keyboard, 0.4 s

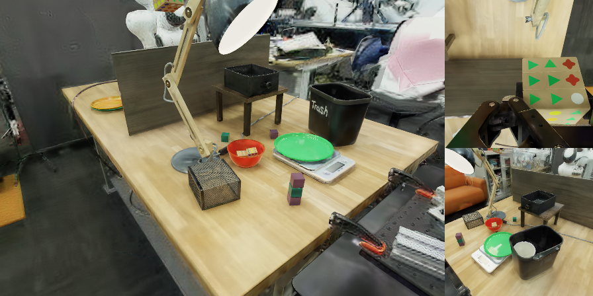R -137 -10 759, -24 96 16, -77 -9 -63, 56. Camera 434, -1 49 87, 100 2 0

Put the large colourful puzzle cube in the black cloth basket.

> d26 f13 w38 i1 q10 j2 x40
